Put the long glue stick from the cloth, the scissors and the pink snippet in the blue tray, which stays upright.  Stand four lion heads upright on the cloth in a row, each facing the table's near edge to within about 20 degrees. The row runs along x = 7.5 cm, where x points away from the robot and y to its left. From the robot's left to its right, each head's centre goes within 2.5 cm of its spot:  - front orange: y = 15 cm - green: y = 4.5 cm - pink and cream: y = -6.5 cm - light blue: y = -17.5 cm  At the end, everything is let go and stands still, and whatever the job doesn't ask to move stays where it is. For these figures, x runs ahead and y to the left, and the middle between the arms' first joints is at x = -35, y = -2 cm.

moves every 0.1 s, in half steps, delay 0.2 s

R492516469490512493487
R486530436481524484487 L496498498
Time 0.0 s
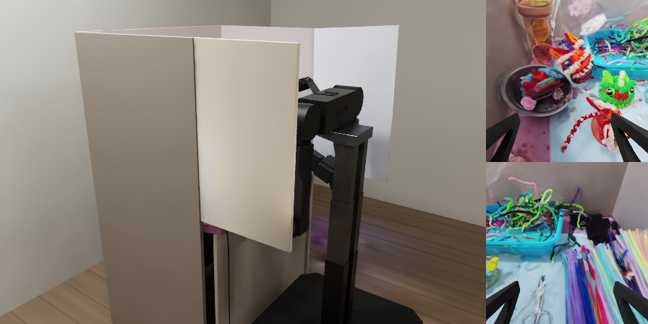C520 R520665756424533556560501580099e617680692 L455669664426539555560499580099e541679585

R463538391469526485475 L496498498
R461540380468528484483e422502406 L497498500
R466544386467532482474e427494420
R471532427482512489484e463496470 Le497500502
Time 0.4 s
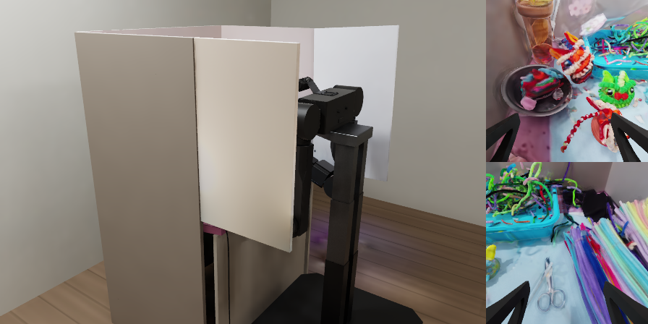C520 R518672742445552565578503563067e608681680 L455669664426539555560499580099e541679585

R469538424477514489491
R487524455488512487486e471496487 Le498500501
R477514465488502497486e483500510 Le498500501
R486498495502496499492e502504543 Le498500501
